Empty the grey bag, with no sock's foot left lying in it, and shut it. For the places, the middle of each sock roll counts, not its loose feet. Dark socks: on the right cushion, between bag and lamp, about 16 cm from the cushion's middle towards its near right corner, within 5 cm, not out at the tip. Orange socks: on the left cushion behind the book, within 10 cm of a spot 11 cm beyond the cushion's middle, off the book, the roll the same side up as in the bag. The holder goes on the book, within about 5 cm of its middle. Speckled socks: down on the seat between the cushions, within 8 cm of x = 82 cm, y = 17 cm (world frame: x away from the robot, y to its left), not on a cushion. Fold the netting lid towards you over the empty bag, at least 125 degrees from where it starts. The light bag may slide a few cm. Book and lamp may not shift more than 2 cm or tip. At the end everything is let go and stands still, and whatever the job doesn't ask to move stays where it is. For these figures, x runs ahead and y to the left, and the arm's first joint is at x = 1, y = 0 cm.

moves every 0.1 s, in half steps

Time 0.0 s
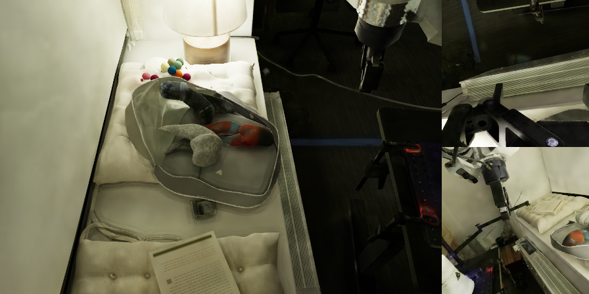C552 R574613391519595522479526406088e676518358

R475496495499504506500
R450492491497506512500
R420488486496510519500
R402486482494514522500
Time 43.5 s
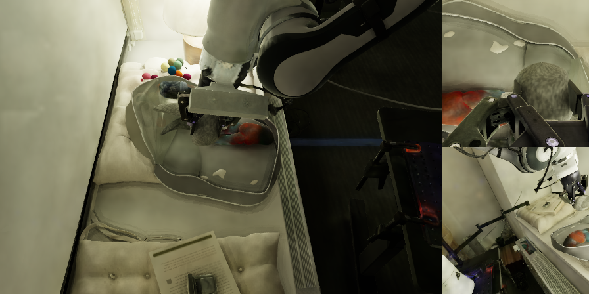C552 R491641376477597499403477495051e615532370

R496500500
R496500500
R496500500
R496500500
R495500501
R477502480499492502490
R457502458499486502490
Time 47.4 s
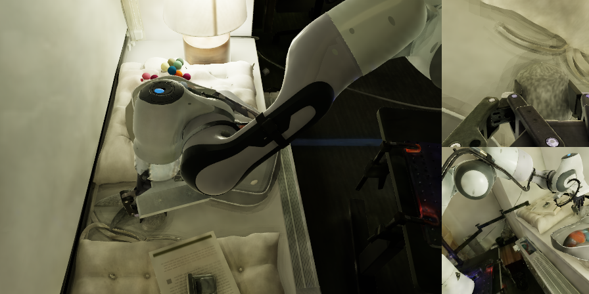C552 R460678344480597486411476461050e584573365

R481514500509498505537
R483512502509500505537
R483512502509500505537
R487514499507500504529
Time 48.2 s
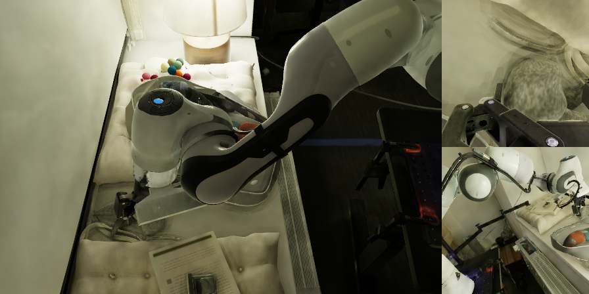C552 R458680344477597490412475459087e583576363

R501496503
R503498502
R504498500
R504500500
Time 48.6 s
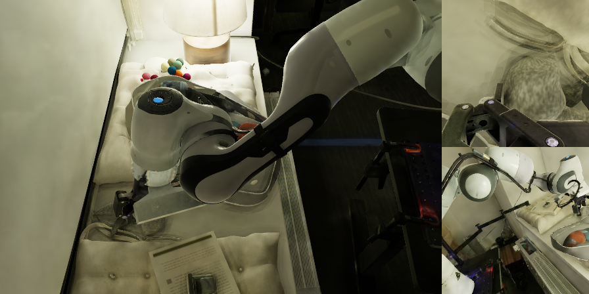C552 R458680344477597490412475460087e583576363

R504500500
R504500500
R504500500
R504500500
R505500499
R505500499
R505500499
R505500499
R505500499
R505500499
R504500498
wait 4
R507472504
R514446508
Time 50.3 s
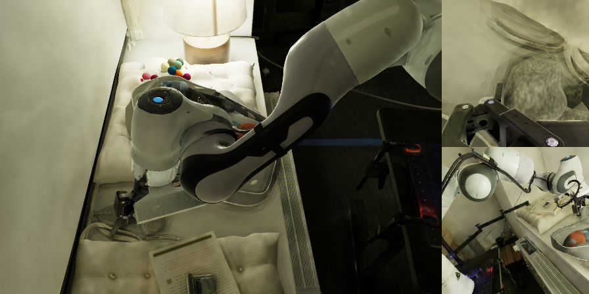C552 R458679344477597490412475460087e584575364

R522404513
R534372518
R540356531506490497500
R547354539511478497500
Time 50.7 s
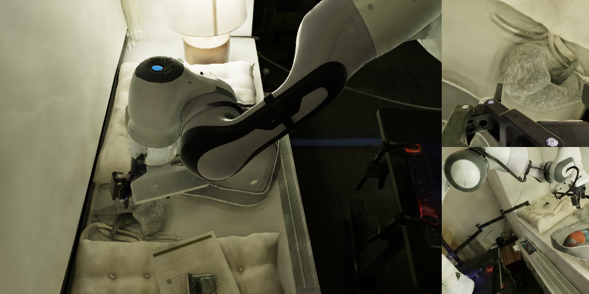C552 R459663347477597491412475459087e587565365

R546366552518466497500
R544378563521458496500
R539400576523454497493
R534416588523452497493
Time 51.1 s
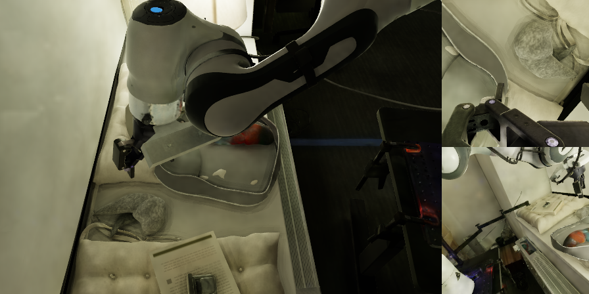C552 R464644357480598497421482441082e593554367

R529442593523456497492
R525462596520458498500
R519476586517464498500
R517486585515464497500
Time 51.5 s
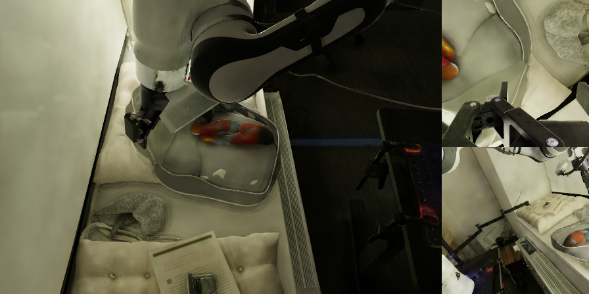C552 R467638371481598503434490426077e597550371

R516490586515464497500
R515490585515466497500
R513490589514466499488
R512488590516466500488
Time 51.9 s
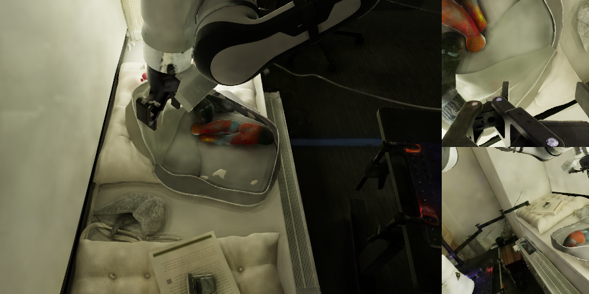C552 R469637385482598508445497416070e598549375

R511488588516466500490
R508488588516464500500
R507488590517464503500
R504488588517464503500
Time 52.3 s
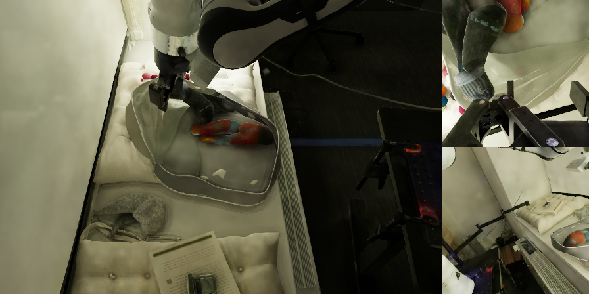C552 R471636399482597513459504409065e600548379

R504488588517466503500
R502490580514468504500
R500490572514470504500
R498490559511474504500
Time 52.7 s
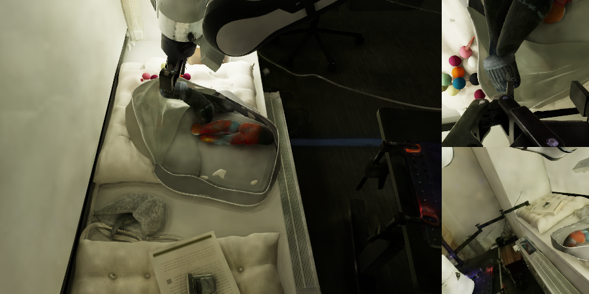C552 R472635411481597517471511405065e601547382

R496492542509480505500
R495492532507482504500
R495492527507484504500
R494490526507486504500
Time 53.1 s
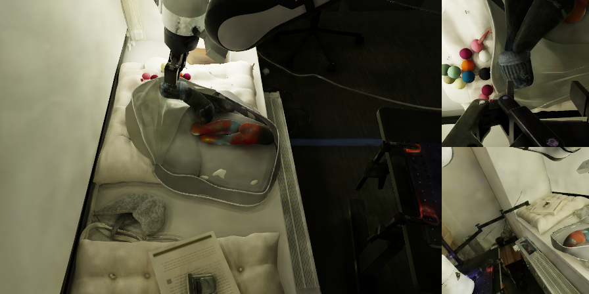C552 R473635416480596518478514403065e601547384

R494490526506486506500
R492490525506486506500
R495492525506488506500
R495492525506488506500
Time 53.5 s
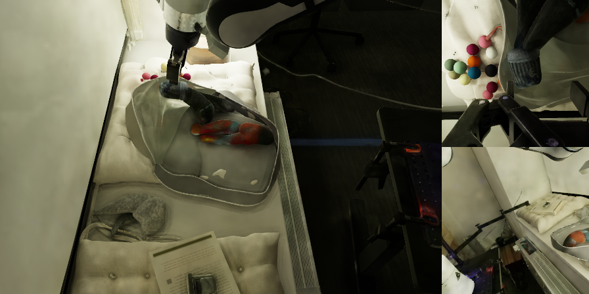C552 R473635420479596519481515403065e602547385

R493492519504490505500
R493492512504490505500
R493492508504492505500
R491492504504494505500
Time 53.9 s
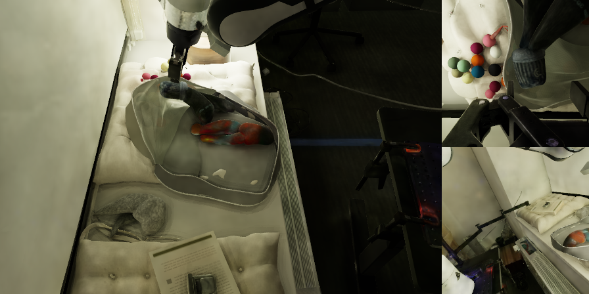C552 R474635421479596520483516403065e602547385

R491492504501494505500
R491492504501494505500
R494494503502496504500
R499498502
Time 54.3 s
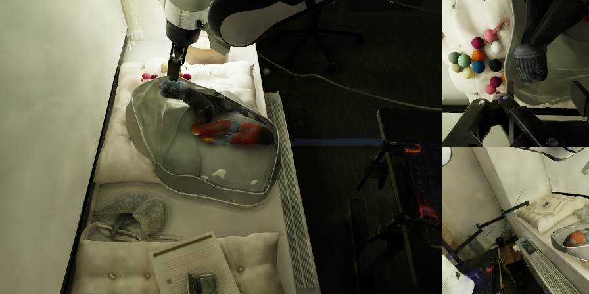C552 R473634422477595520485517403065e602547385

R500500500
hold
R498500496
R498500496
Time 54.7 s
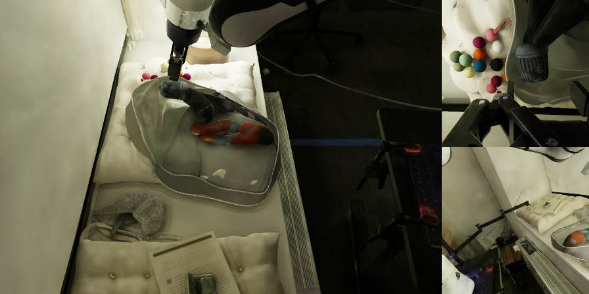C552 R473634422477595521485518403065e602547385

hold
hold
hold
hold
hold
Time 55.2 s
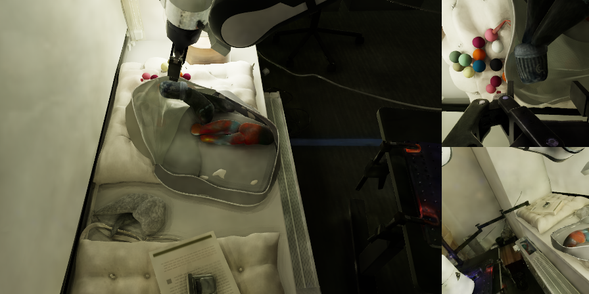C552 R473634422477595521485517403065e602547385

hold
hold
R491520507
R486542512
R479564520
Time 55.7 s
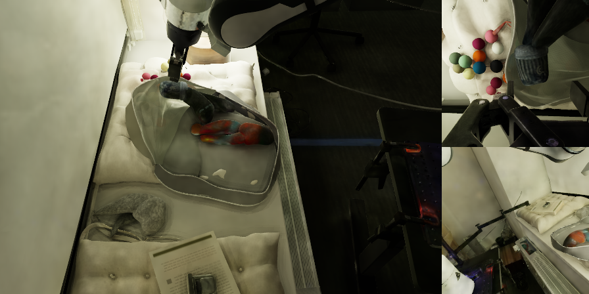C552 R473636422477595520485517403065e602547385

R471582522497498501500
R466580522
R463572520
R463560520
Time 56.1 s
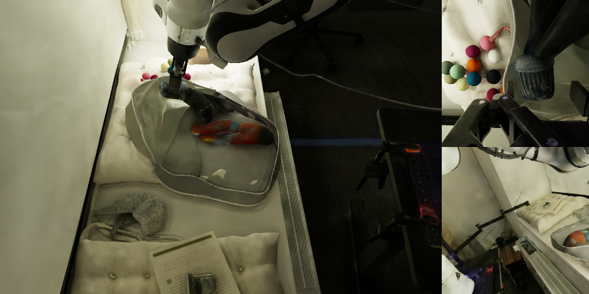C552 R472646424478596519485516402065e599552387

R464554518
R464552518
R465554516
R469542514
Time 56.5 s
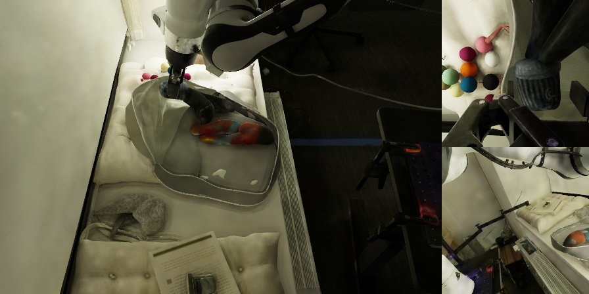C552 R470653426478596519485516402065e596557388

R472528512
R476516509502500504460
R479508508502500504460
R482506508502500504460
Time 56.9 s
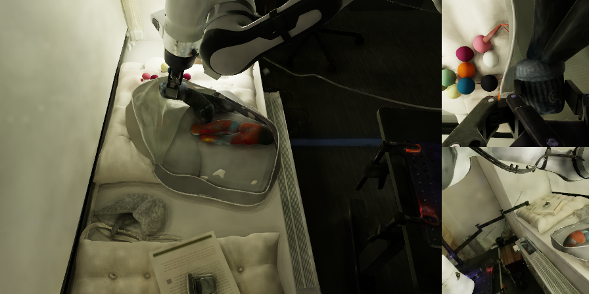C552 R468654426477596519485516402050e595559388

R484508507502500501460
R487508506502500501460
R490508506502500501460
R492506505502500501460
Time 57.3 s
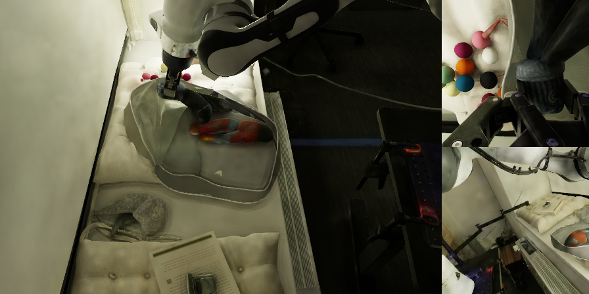C552 R467655427476595519485516402045e594561388

R497504505503500499460
hold
hold
hold
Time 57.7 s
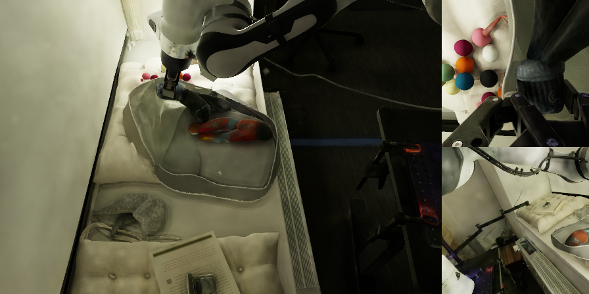C552 R466656427476595520486516402045e593562388

R504500500
R507476500
R510452499
R514416499
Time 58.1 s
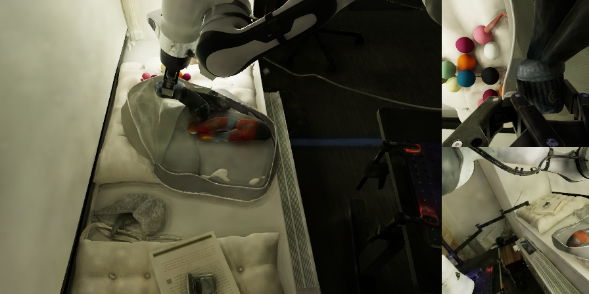C552 R465654428475595520486517403045e594561388

R523384497
R529376494
R532380489
R531418483495498497490
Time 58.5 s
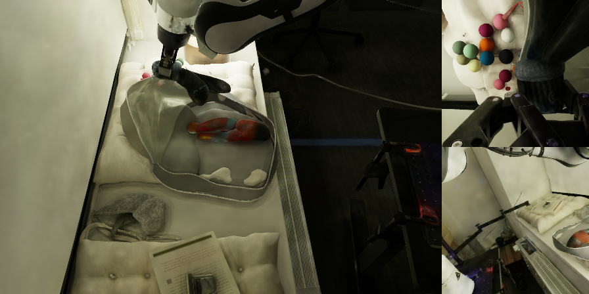C552 R466638430475594523484519403045e596556387

R528456480493498496490
R525484478491496495490
R525498478491496495490
R525498478491496495490
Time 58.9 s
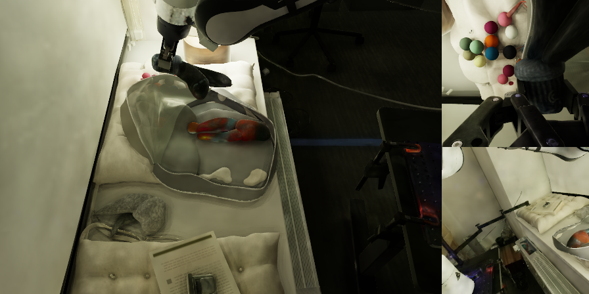C552 R466635429475594523484520403045e598554387

R522498478491496495490
R522494483493498496490
R518490490495498497490
R515490495
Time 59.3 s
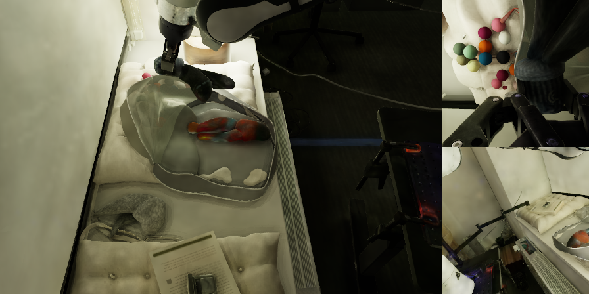C552 R468635427476595520485517402045e599552387

R508494498
hold
hold
R497504501
